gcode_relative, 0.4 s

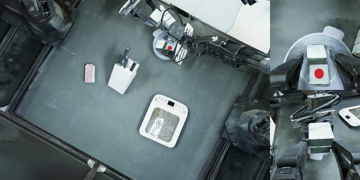R -156 -61 150, 21 94 -28, 98 -22 1, 37. L -128 5 39, 8 -71 -70, -99 -13 1, 47. Camera 148 22 784, -7 -4 -100, -47 88 0

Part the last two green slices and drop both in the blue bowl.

T1 G91 G1 X1.7 Y10.0 Z-3.0 A-0.1 B0.1 C0.1 S22.0
T2 G91 G1 X-0.9 Y18.4 Z37.0 A-6.6 B-0.1 C-4.1 S47.8
